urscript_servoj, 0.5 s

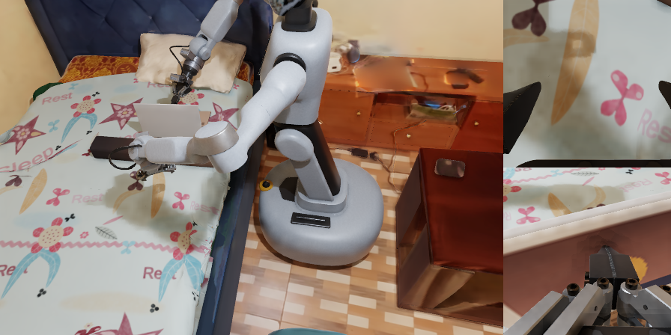R joints -145 -47 74 90 81 17 -23, 529 -14 425, 26 84 -47, 96 -29 0, 0. L joints -50 -19 106 -95 -55 23 38, 468 331 378, 22 -38 -90, -86 -51 0, 98. Camera -147 1185 1489, 18 -64 -75, -98 -21 -6
servoj([-2.5249, -0.8236, 1.3001, 1.5663, 1.4103, 0.2902, -0.4041]) # right
rq_move(255) # right
servoj([-0.8700, -0.3341, 1.8528, -1.6658, -0.9611, 0.3983, 0.6658]) # left
rq_move(0) # left

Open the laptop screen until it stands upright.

servoj([-2.5317, -0.8452, 1.3091, 1.5715, 1.4170, 0.2858, -0.3867]) # right
